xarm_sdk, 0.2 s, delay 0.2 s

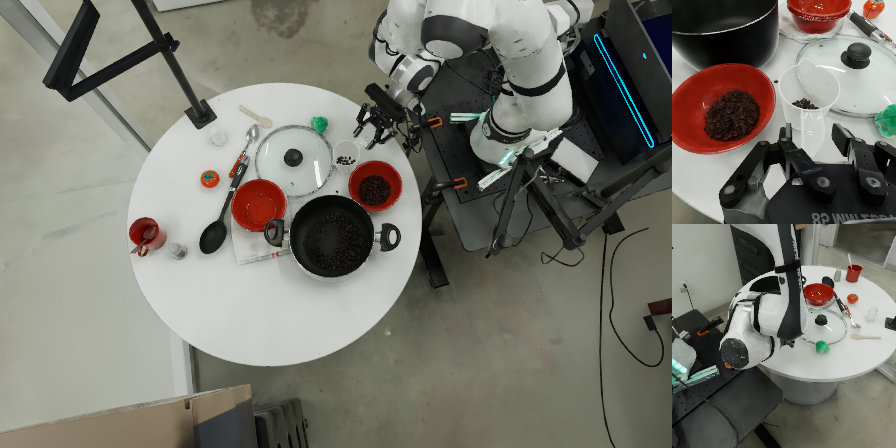R 354 -144 75, 70 30 -64, 39 -92 -1, 53. Camera 626 450 1430, -8 -26 -96, -95 31 0
arm.set_servo_cartesian([353.9, -144.0, 75.3, -179.5, -50.1, 22.7])
arm.set_gripper_position(513)

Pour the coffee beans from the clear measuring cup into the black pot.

arm.set_servo_cartesian([353.9, -144.0, 75.3, -180.0, -50.1, 23.2])
arm.set_gripper_position(124)
